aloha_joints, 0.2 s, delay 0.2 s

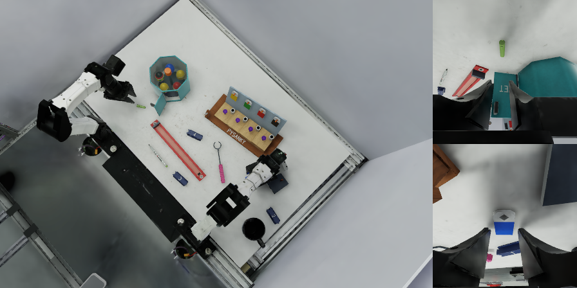R joints -2 120 84 -56 0 20, 352 -300 19, -1 1 -100, -35 -94 0, 44. L joints 16 70 48 -66 8 -107, 208 308 103, 7 -12 -99, 84 55 -1, 27. Camera 116 -321 1487, 15 16 -98, 72 -70 0
[0.277, 1.226, 0.845, -1.160, 0.140, -1.875, 0.30, -0.026, 2.090, 1.471, -0.971, 0.002, 0.347, 0.49]

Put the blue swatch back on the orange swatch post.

[0.277, 1.226, 0.845, -1.160, 0.140, -1.875, 0.30, -0.028, 2.099, 1.470, -0.945, 0.006, 0.335, 0.49]
